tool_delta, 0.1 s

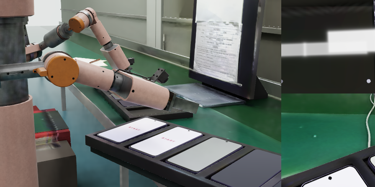R 92 215 786, 87 35 34, 37 -2 -93, 78. L -36 292 1349, 49 86 12, 33 -6 -94, 75. Camera 330, 0 24 97, 100 0 0

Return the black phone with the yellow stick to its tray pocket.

R500500500 L499501503505499503482
